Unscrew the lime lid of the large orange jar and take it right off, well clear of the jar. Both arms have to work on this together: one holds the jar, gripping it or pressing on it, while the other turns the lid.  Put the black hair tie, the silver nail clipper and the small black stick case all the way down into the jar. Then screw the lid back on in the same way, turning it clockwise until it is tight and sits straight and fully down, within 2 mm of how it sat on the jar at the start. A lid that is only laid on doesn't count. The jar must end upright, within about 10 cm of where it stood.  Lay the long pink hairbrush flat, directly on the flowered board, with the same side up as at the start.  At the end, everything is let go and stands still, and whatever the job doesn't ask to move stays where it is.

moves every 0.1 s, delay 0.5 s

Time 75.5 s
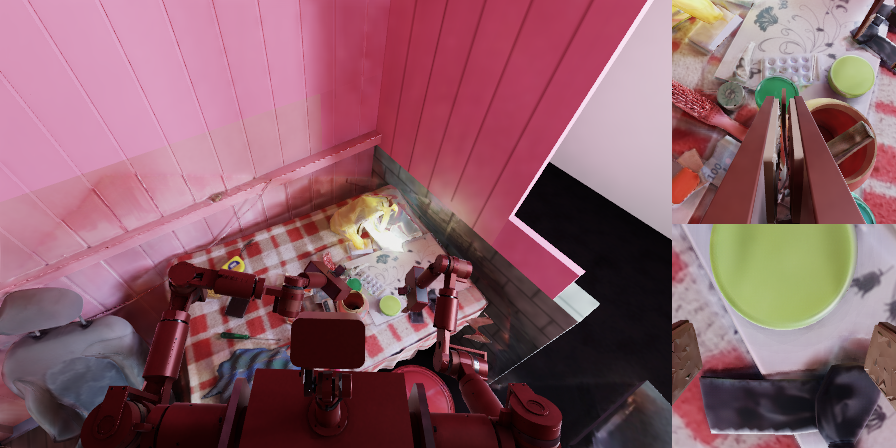C552 R566797389476597502506500600074e582754322 L508755389547576544569500427003e404691355

L514503500501500499498
L514503501
L511503501
L510504500501500500498
L511506500
L513508499501500499498
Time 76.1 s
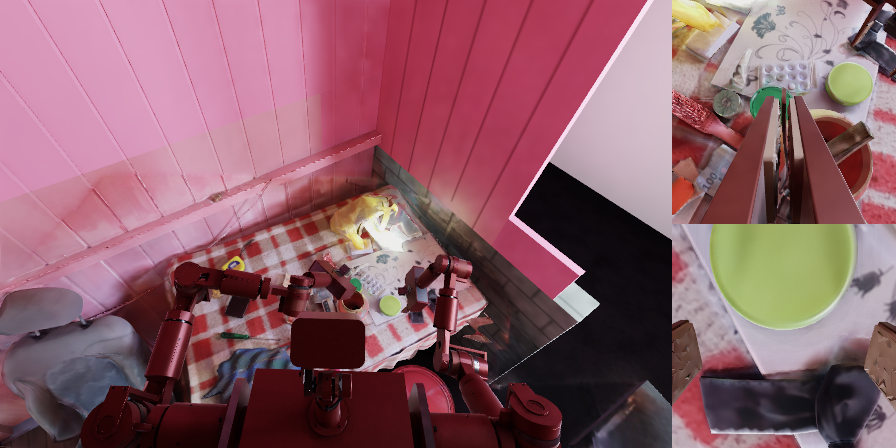C552 R566797389476597502506500600074e582754322 L513755390547575545569500428003e407691355

L513507499
L510506500501500499498
L502508499
L496512497501500499498
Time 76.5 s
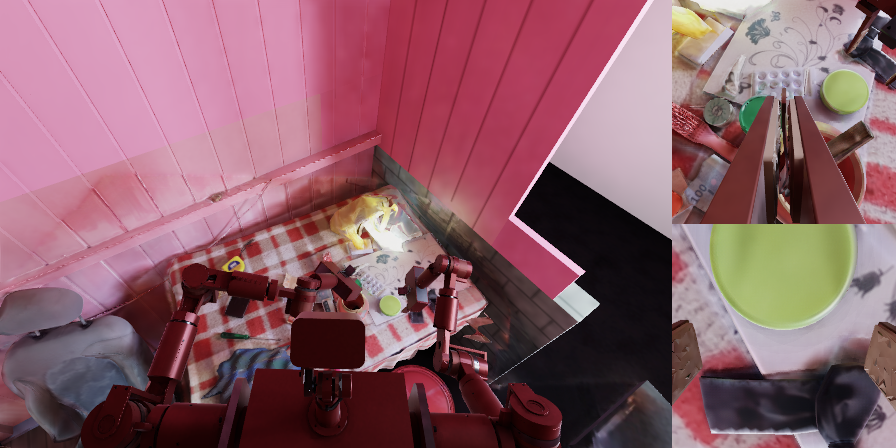C552 R566797389476597502506500600074e582754322 L518757391548575546569501428003e412693354

L494513496501500499498
L493513497501501499498
L494510498
L494510497501500499498
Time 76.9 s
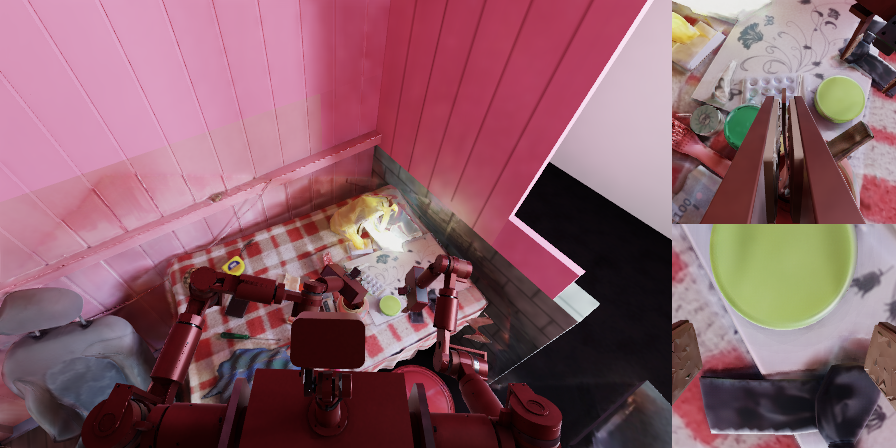C552 R566797389476597502506500600074e582754322 L522759390549573547569501428003e414696354

L493511497502500498498
L493510497
L493509497
L493510497501500499498
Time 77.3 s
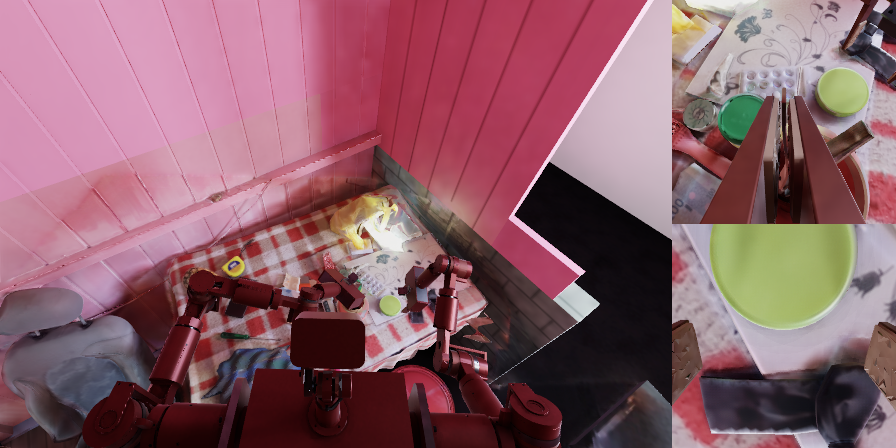C552 R566797389476597502506500600074e582754322 L520765389550572548568501427003e412701354

L494509497
L497511497498500502498
L499513496495499505498
L500512496495499505498
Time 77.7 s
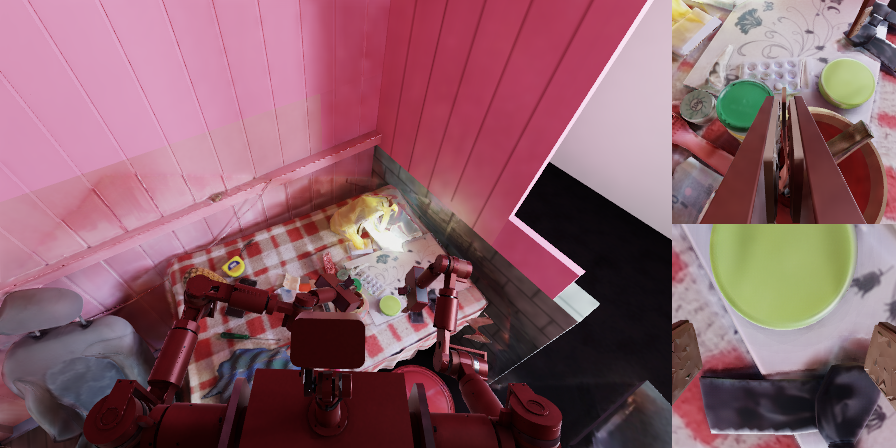C552 R566797389476597502506500600074e582754322 L517768388552570549568501427003e408706353

Re495498500 L503512497495500505498
Re495498500 L505512498495500505498
L505510499496500503498
L506511498496500503498
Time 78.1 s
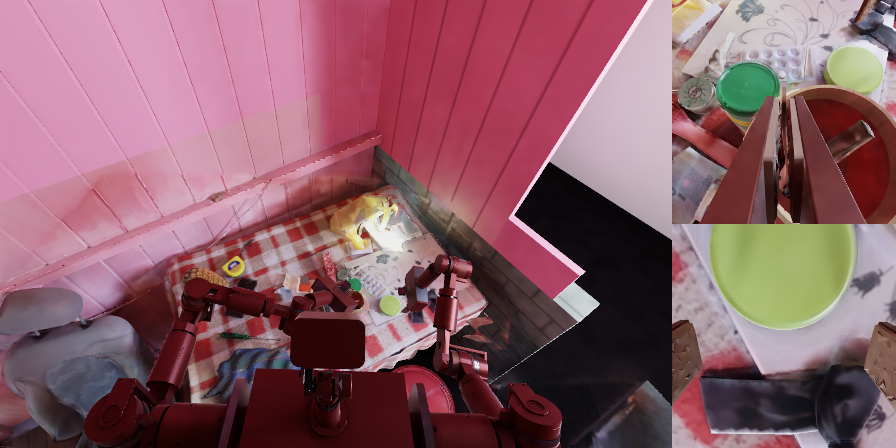C552 R566797389476597502506500600074e582754322 L515773387549573548569500428003e408707353

L506512498496500505498
L506510498496500504498
L506510498496500504498
L506512498496500504498
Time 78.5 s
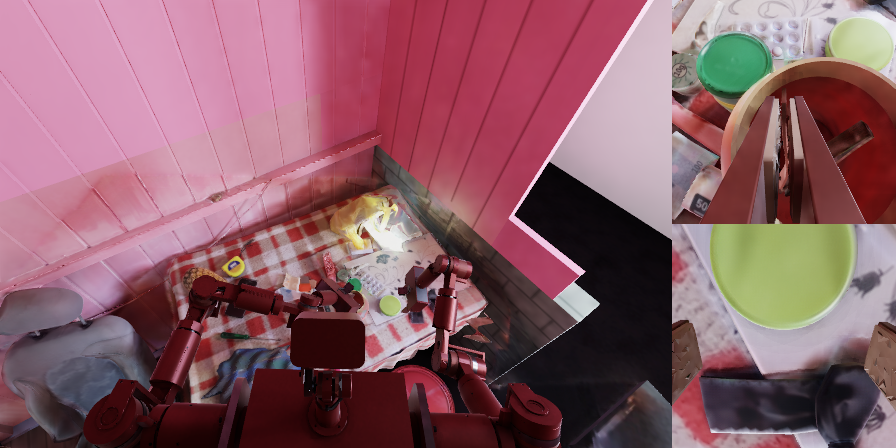C552 R565797389475597502506500600074e581753322 L516778386544579543569500428003e414705353

L505511498496500503498
L502506499
hold
L500500500500500500516
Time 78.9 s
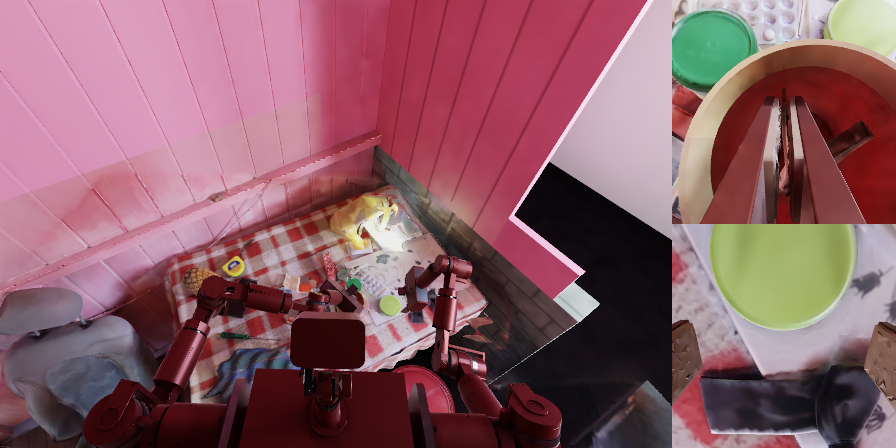C552 R566797389476597502506500600074e581753322 L519783385539584538569501428003e420704352

L500500500500500500516
L500500500500500500506
hold
hold
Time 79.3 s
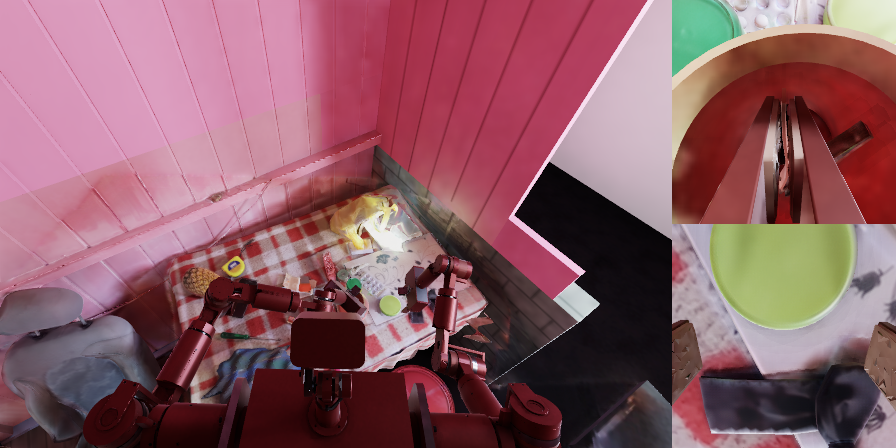C552 R566797389476597502506500600074e581753322 L520786385537586535569500428003e424704351

hold
hold
hold
R499506500500500499500 L498495498
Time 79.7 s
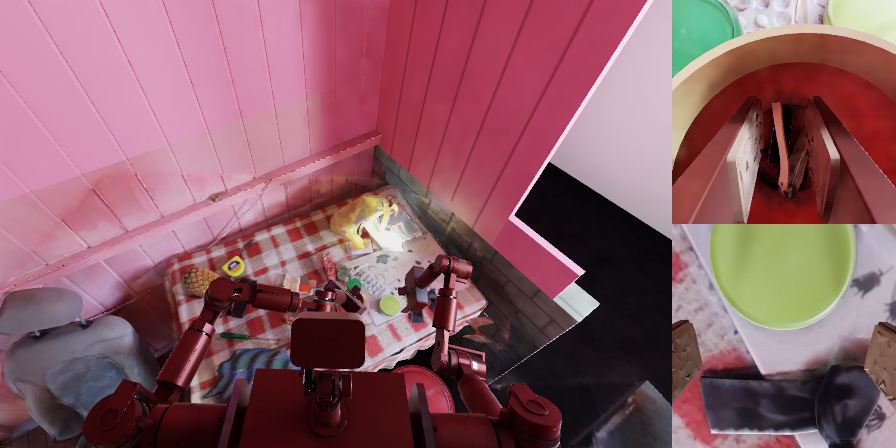C552 R566797389476597502506500600074e581753322 L520786385537586535569500428018e424704351

R498511499500500498500 L496489496
R498513499499500498500 L496487496
R497513499499500498500 L495487496
R498509499 L497491497
R499507499 L497491497
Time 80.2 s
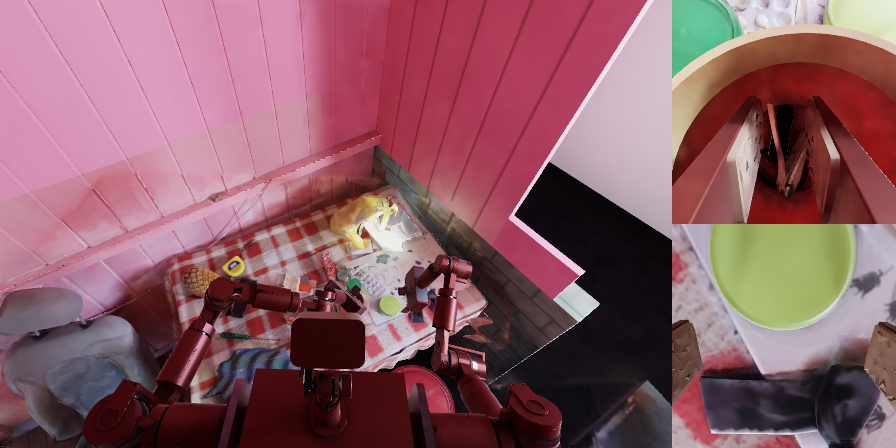C552 R566797389476597502506499600074e580754322 L520786384536586535569500427018e424703351

R499507500 L496489496
R499508500 L495487496
R499508500 L495487496
R499505500 L496491497
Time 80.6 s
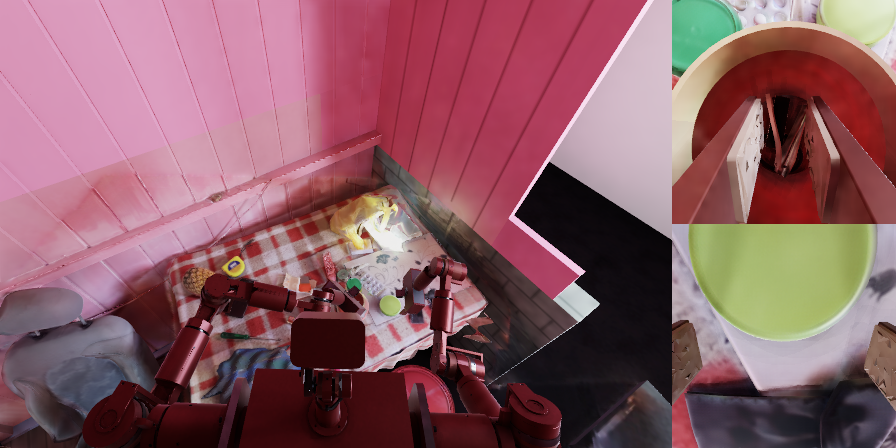C552 R565802389478598501506500600074e580754321 L518781382536586535569501427018e422700352

R499502500 L497491498
L496489499
L496489499
L496490499e495499501
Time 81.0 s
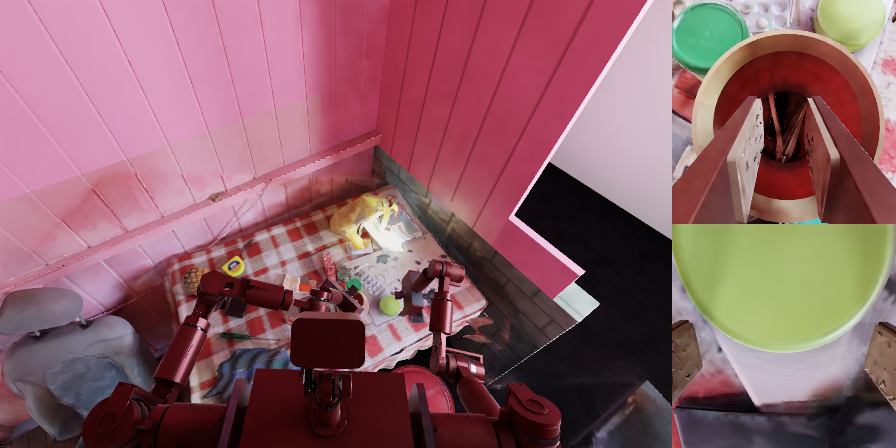C552 R564805389479598501506500600074e579755320 L516776380536586535569501427018e420697353

L496491499
L497492499
L498492499
L498493500
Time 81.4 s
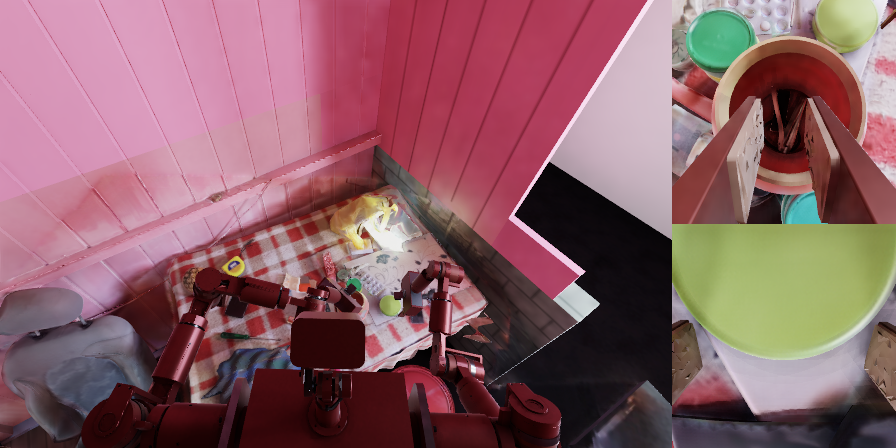C552 R564806389478598501506500600074e579755320 L515772380536586535569501427018e418695353

L498494499
L498495499
L498495500
L498496500
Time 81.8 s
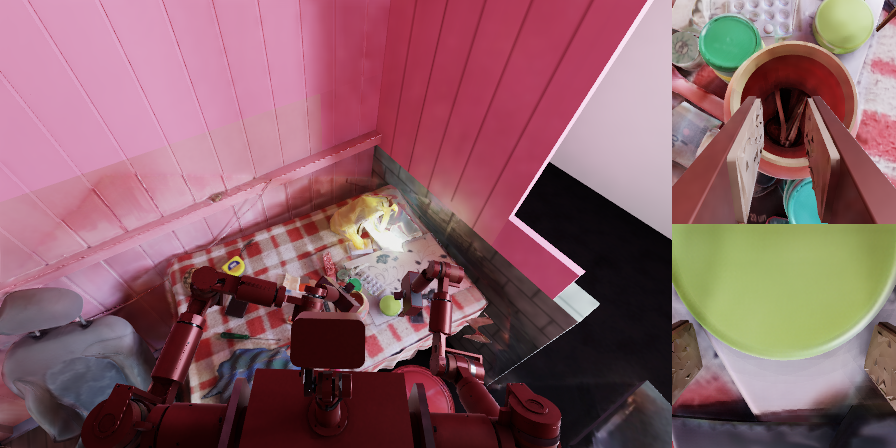C552 R564806389479598501506500600074e579755320 L513769379536586535569501427018e416694354

L498496500500500500532
L498496500500500500532
L498497501500500500508
L498497501
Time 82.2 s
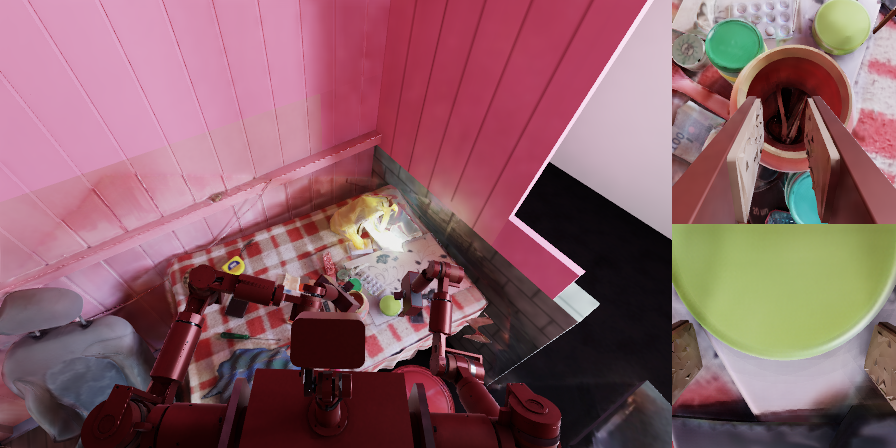C552 R564806389479598501506500600074e579755320 L512766379536586535569500427018e415692354

L499497500
L499498500
L499498501
L499498501
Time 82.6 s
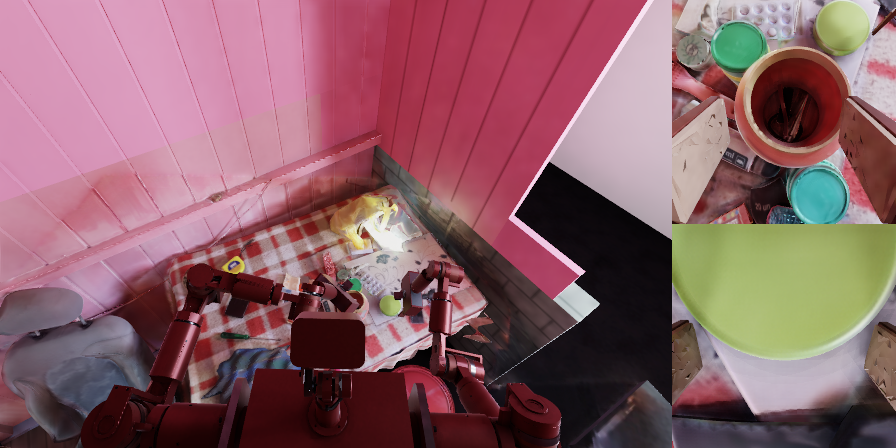C552 R564806389479598501506500600074e579755320 L512765379536586535569500427050e414692354

L499498500
L498498500
L498498501
L499498501
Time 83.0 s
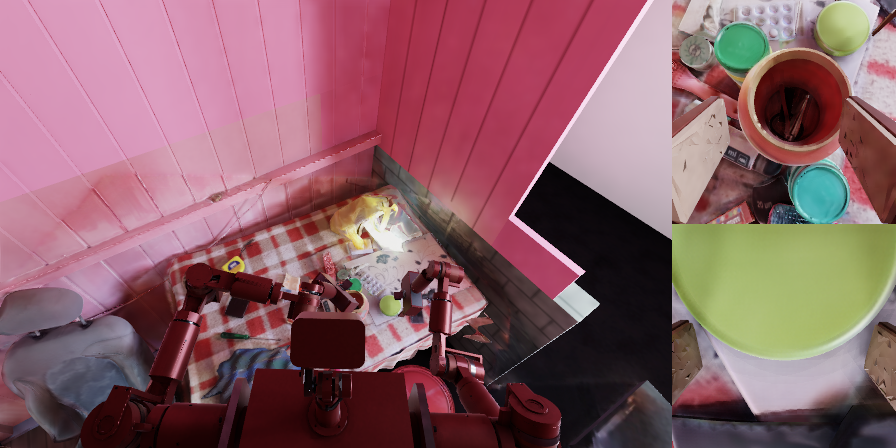C552 R564806389479598501506500600074e579755320 L511764379536586535569500427050e414691354

L499498500
L499497500
L499498500
hold
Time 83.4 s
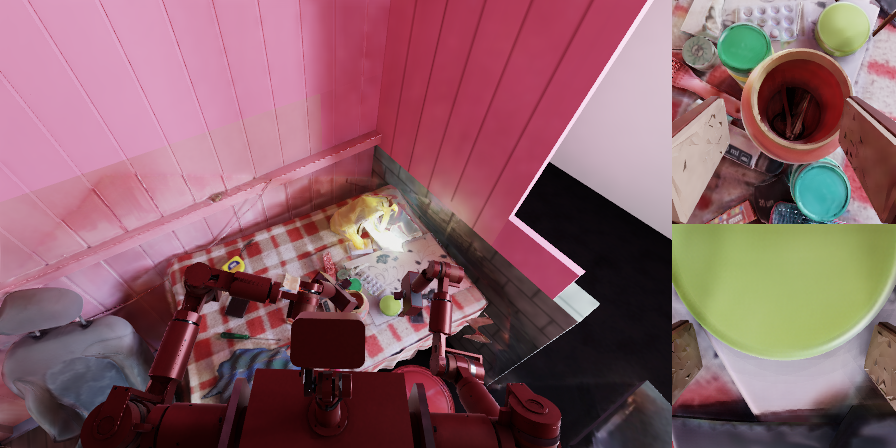C552 R564806389479598501506500600074e579755320 L511763380536586535569500427050e413690354

hold
hold
hold
R497500500 L497500501502507497524
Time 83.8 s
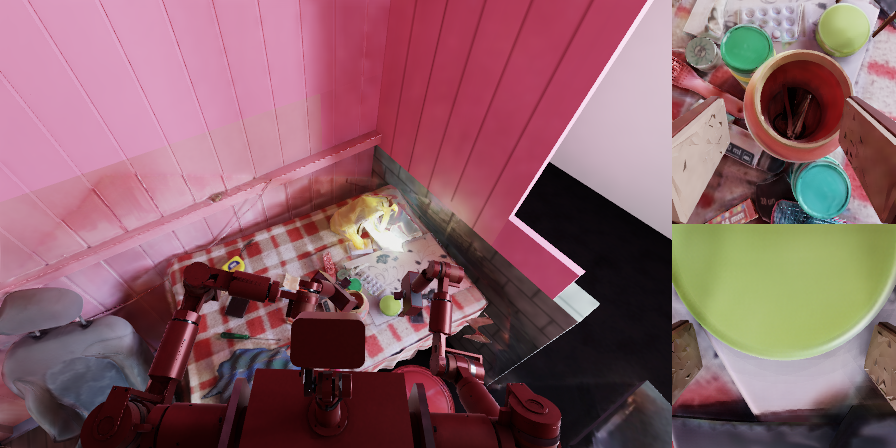C552 R564806389479598501506500600074e579755320 L510762380536586535569500428050e412690354

R494500500 L494501502503514493524
R492500500 L492503503503516491506
R492500500 L492503503503516490500
R495500500 L493503502503516490500
L493503502502515491500
R500500500500500499492 L492503502502515491500
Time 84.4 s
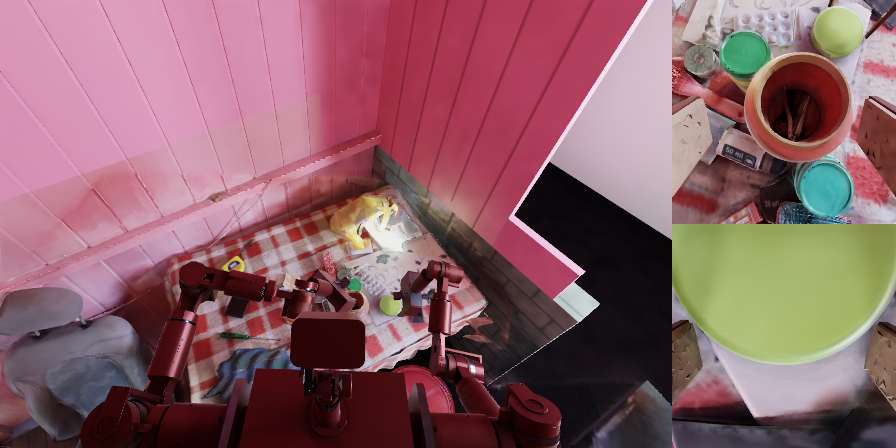C552 R563806389478598501506500600074e579755320 L509762380544583533560499420074e406692355

R500500500500500499492 L492502503503515490500
R500500500500500500493 L492503503502514490500
R500500500500500500493 L493503502502514490500
R500500500500500500493 L493504502501514489500
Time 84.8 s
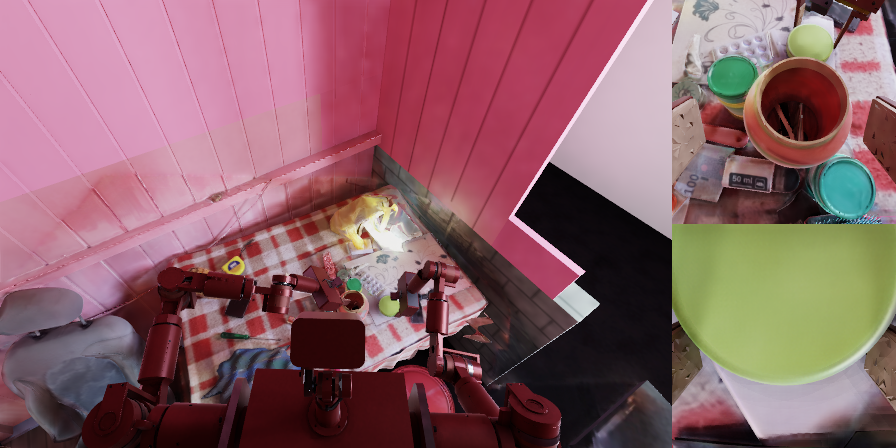C552 R561806389478598501506500600074e578755319 L507762380563575523537497407074e391697354

L493505501501513489500
L493508500500512487500
L493510500500512486500
R500494500 L495509498498507489500
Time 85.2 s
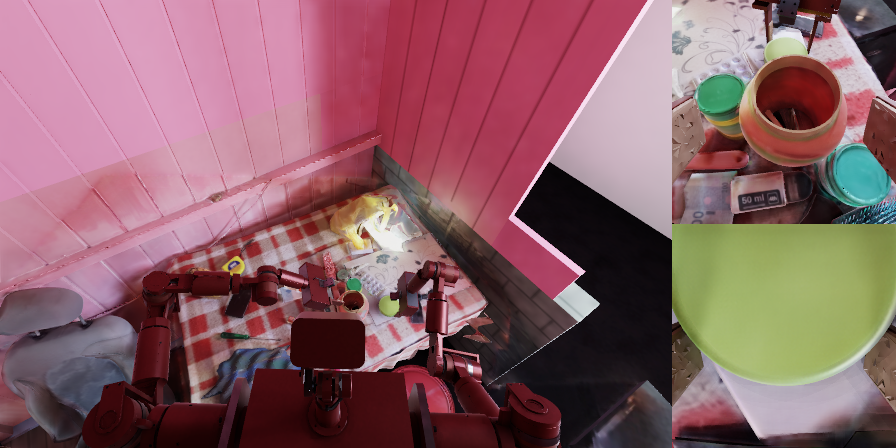C552 R561806389479598501506500600073e577755319 L503764381576564509513499401074e382703351

R500488500 L498507498497502492500
R500485501 L499506499499501494500
R500485501 L499506500500501494500
R500486500 L499506500500501494500
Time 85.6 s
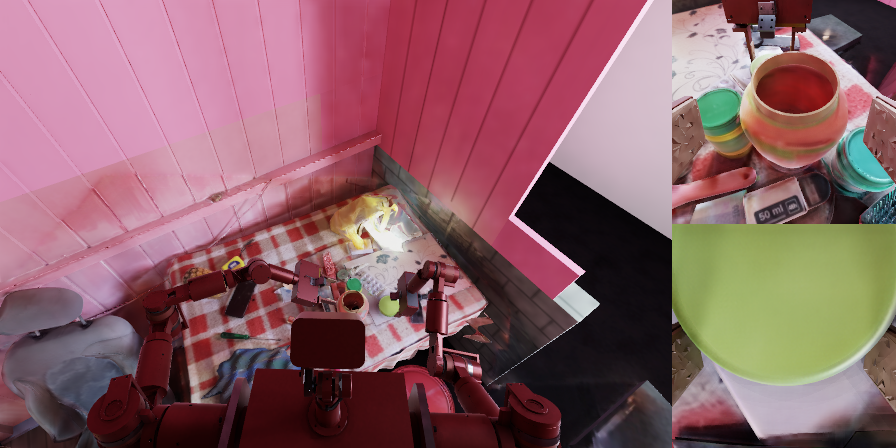C552 R561806389479598501506500600073e577755320 L500767383587550495492502400074e379719346

R500486500 L498506499499501494500
R500492500 L499503499499501496500
R500492500500500500504 L499504499499500496500
R500488500 L499505500499500495500
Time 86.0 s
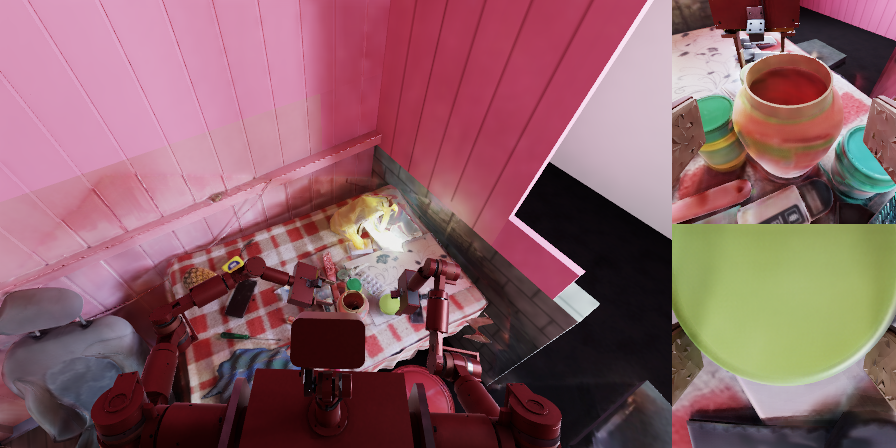C552 R561801389479598501506500600073e577754321 L499769383591540491490502401074e380730342

R500485500501500500490 L499507499499500494500
R500486500 L500506499499500493500
R500486500500500500504e505496506 L499506500498500494500
R500486500e505495507 L499506499499500494500
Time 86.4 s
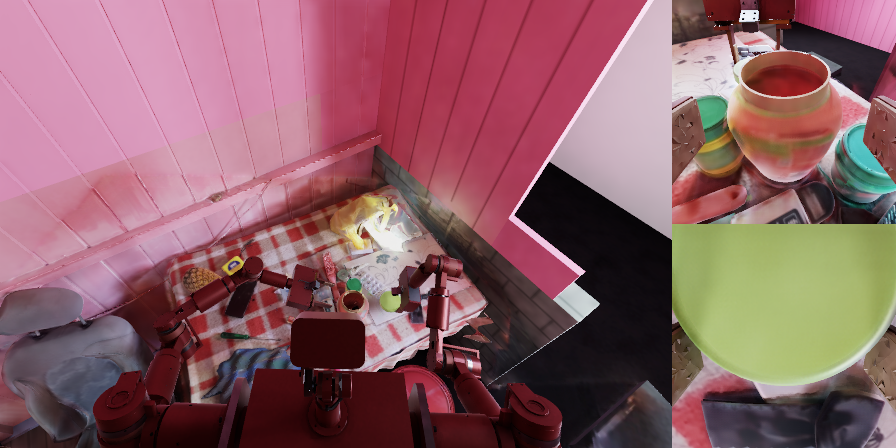C552 R561797389479598501506501600073e577752322 L498770383594533490489502401074e382735339

R501491501 L500504499499500496500
R500491501
R500488500
R500486500
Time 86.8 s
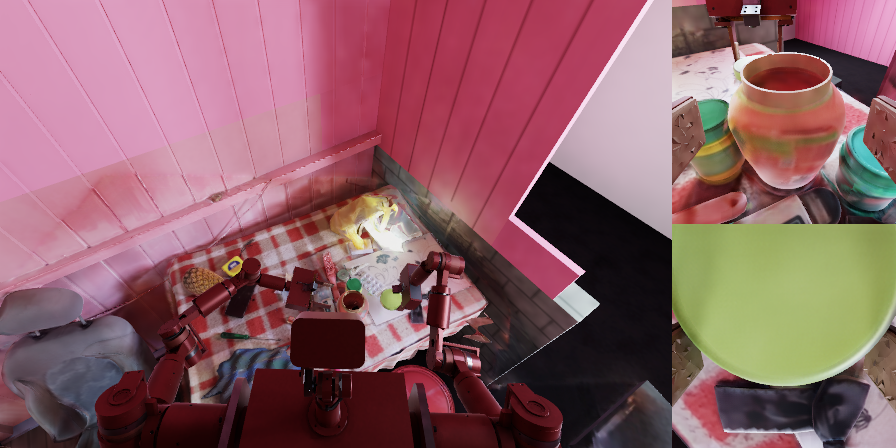C552 R560791389479598501506500600073e577751324 L498773383596525489488501401074e384740336

R500486500
R500487500
R500489500
R500490500
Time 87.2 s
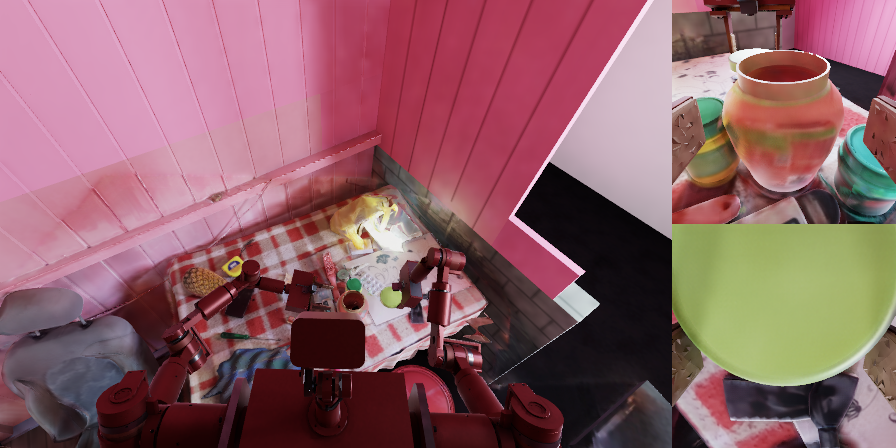C552 R560786389479598501506500600073e578749326 L498775382597522489488500401074e386742335

R500491500
R500492501
R500493501
R500493500
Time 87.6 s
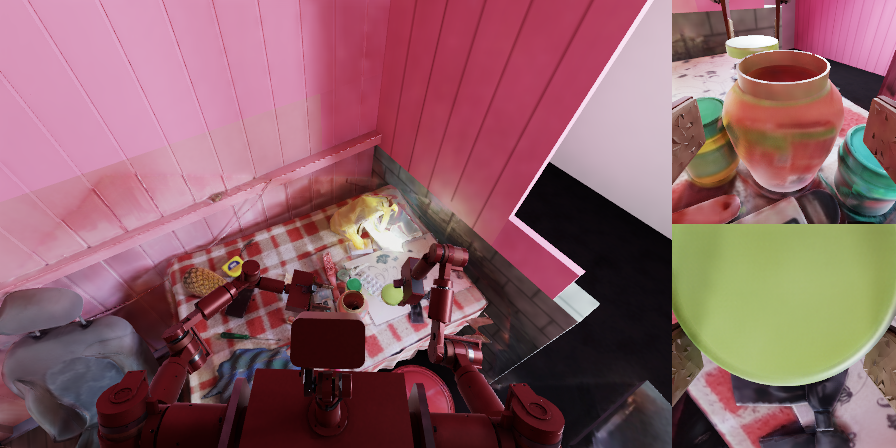C552 R560781389479598501506500600073e578748327 L498775382597522489488500401074e386742335

R500493500
R500494500
R500495500
R500496500
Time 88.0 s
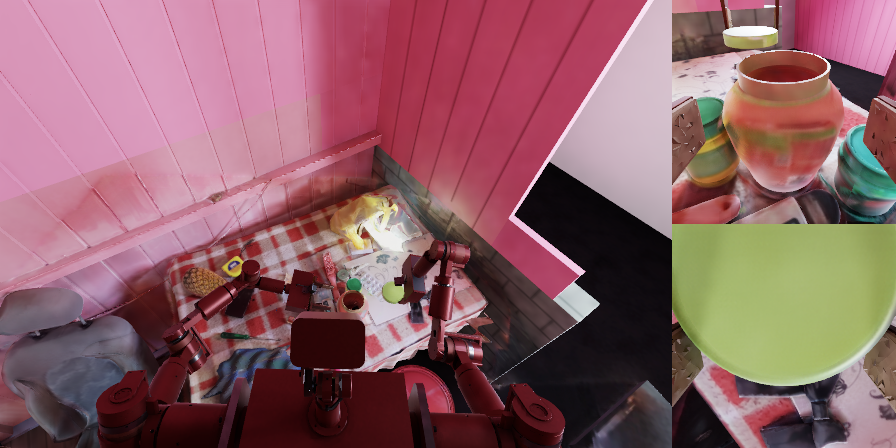C552 R561778389479598501506500600073e578746329 L498775382597522489488500401074e386742335

R500496500
R500496500
R500497500
R500497500
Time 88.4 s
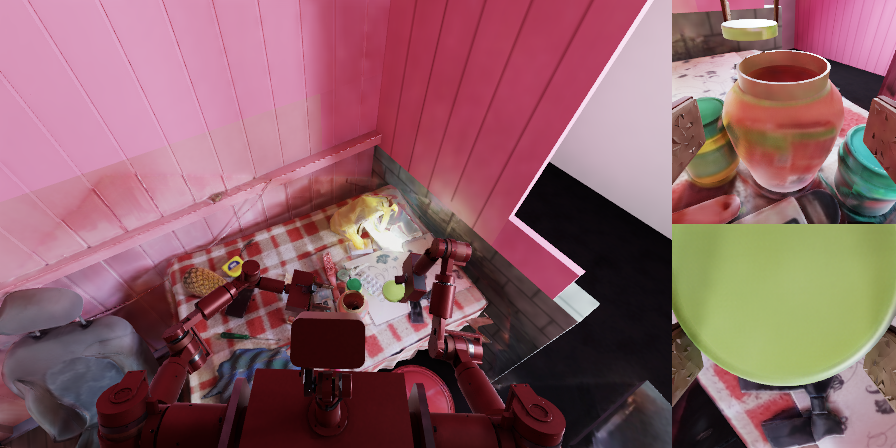C552 R561775389479598501506500600073e578745330 L498775382597522489488500401074e386742335

R500497500
R500497500
R500497500
R500498500
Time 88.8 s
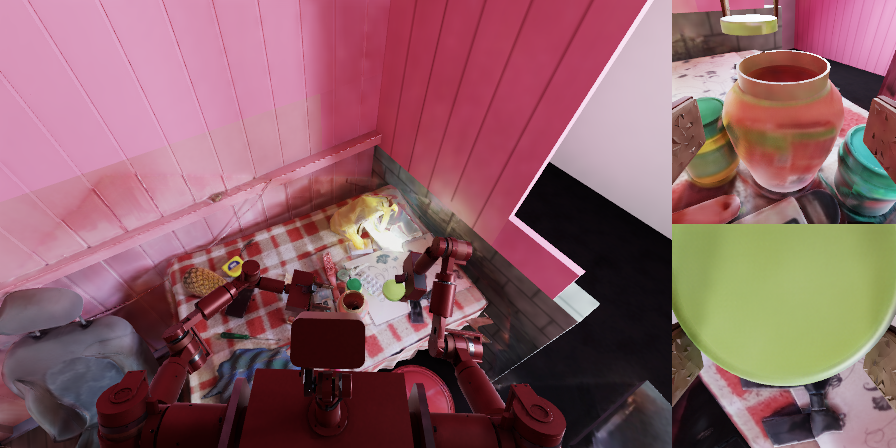C552 R561774389479598501506500600073e578744330 L498775382597522489488500401074e386742335

R500498500
R500497500
R499497500
R499498500
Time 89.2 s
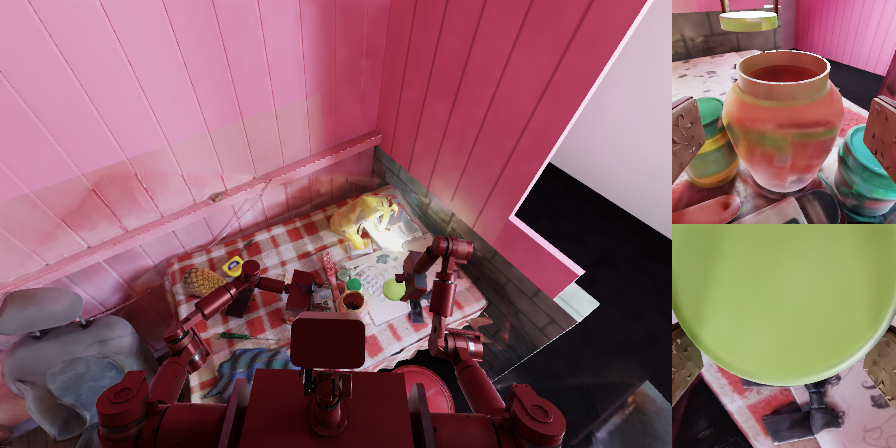C552 R561772389479598501506500600073e578744331 L498775382597522489488500401074e386742335

R500498500
R500497500
R500498500
hold
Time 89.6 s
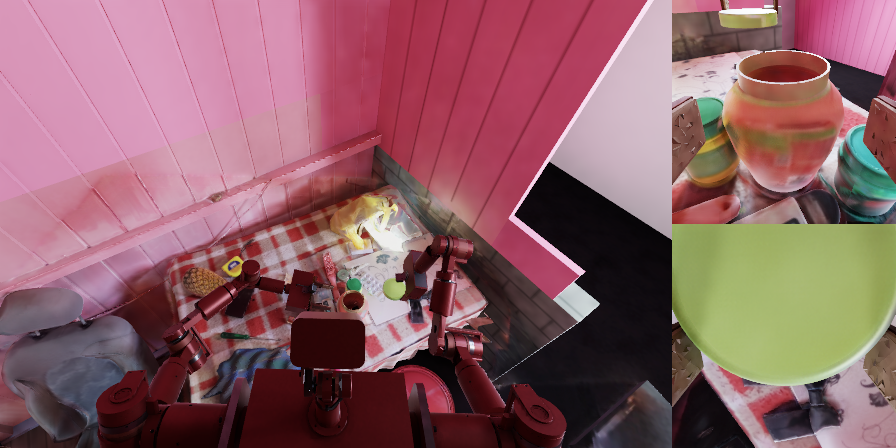C552 R561771389479598501506500600073e578743331 L498775382597522489488500401074e386742335

hold
hold
hold
R477502496e486500496
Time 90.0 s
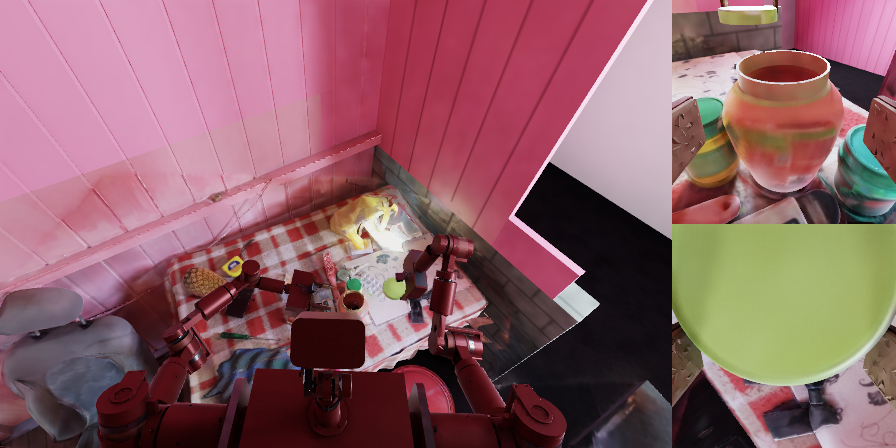C552 R561771389479598501506500600073e575743331 L498775382597522489488500401074e386742335

R427503484e456498486
R391501470e435495475
R408498470e446494477
R459497485e476496489
R493499497
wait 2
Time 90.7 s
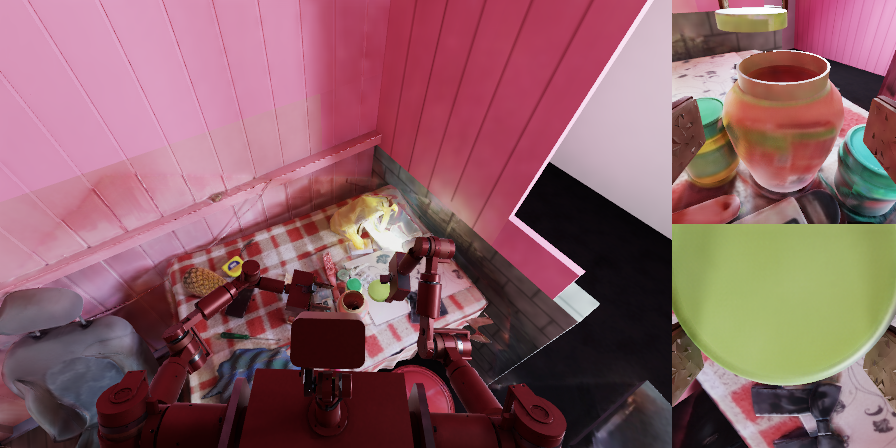C552 R535771383479598502507500600073e566742328 L498775382597522489488500401074e386742335

hold
R500502501
R500503501
R500503501
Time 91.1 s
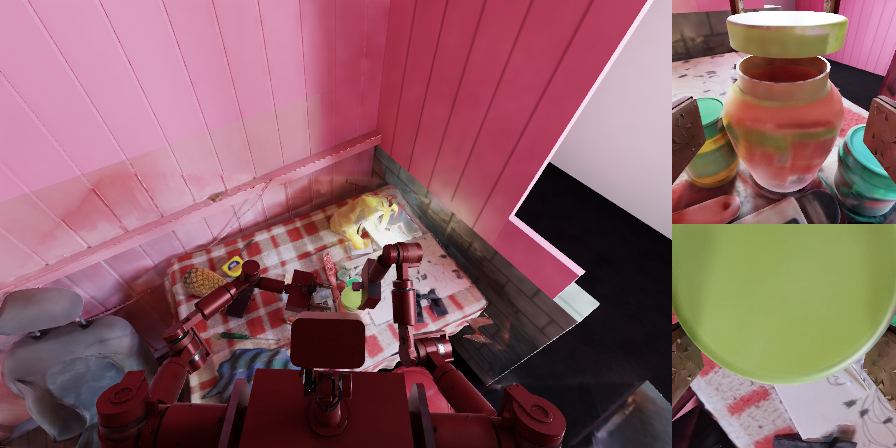C552 R523770379479598501506500600073e555741324 L498775382597522489488500401074e386742335

R501502500e510503505
R501502500e512503505
R501503501
R500502501
R501502500
R501502500
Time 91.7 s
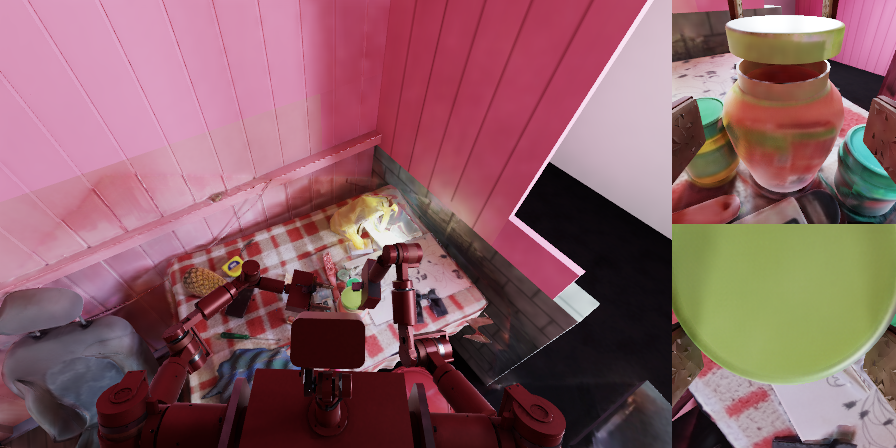C552 R523771380479598502506500600073e556742324 L498775382597522489488500401074e386742335

R500502501e508502504
R500502501e509502505
R501502501
R501502500
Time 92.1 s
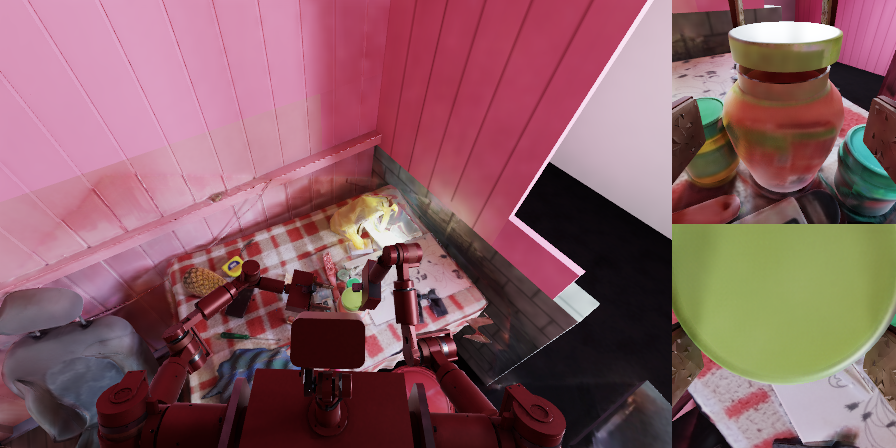C552 R524772380479598501506500600073e559743325 L498775382597522489488500401074e386742335

R501503500
R500502500
hold
Re504500503
